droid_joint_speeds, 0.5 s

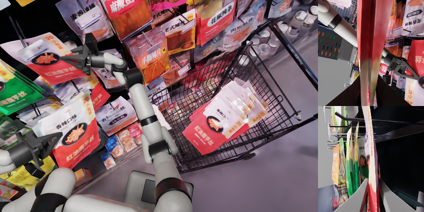R joints -24 -21 -25 -80 25 20 -65, 471 275 1296, -23 91 35, 95 28 -11, 13. L joints 37 58 118 -139 35 -84 -73, 208 201 1303, 73 -45 -52, 39 89 -22, 16. Camera 116 -202 1954, 32 17 -93, 19 -98 -11

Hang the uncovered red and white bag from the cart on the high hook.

[-0.03, -0.07, 0.04, 0.14, -0.05, -0.10, -0.04, 0.93, 0.00, 0.00, 0.00, 0.00, 0.00, 0.00, 0.00, 0.89]
